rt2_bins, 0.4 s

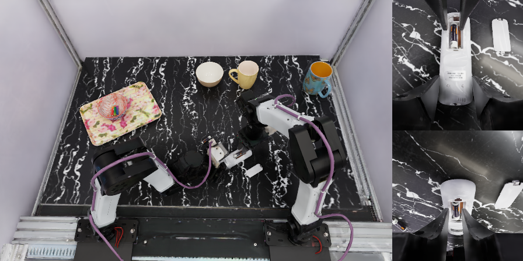R 289 -153 38, 2 -4 -100, -85 -53 0, 18. L 240 -80 19, 49 -80 -35, -85 -53 1, 46. Camera -160 -26 952, 50 5 -87, 3 -100 -4

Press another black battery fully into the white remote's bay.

0 128 128 127 128 127 127 198 128 128 128 128 128 128 167
